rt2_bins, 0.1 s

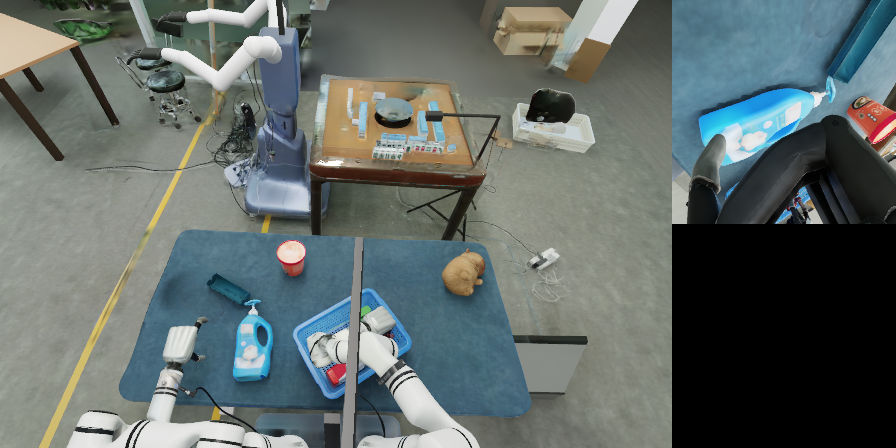R 420 -143 84, 32 6 -95, 54 -83 13, 39, tips 2 90 127, -12 122 156, -15 76 85, -31 80 76, -49 80 72. L 322 414 172, 42 -37 -82, 89 1 45, 96, tips 7 64 141, 20 153 141, 24 82 98, 35 81 74, 51 81 66. Camera -63 19 1266, 62 -1 -79, 1 -100 3

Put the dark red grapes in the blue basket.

0 127 128 125 128 128 128 255 128 128 128 128 128 128 128 128 128 128 128 128 128 128 128 128 128 128 128 128 128 0 128 128 128 128 128 128 128 128 128 128 128 128 128 128 128
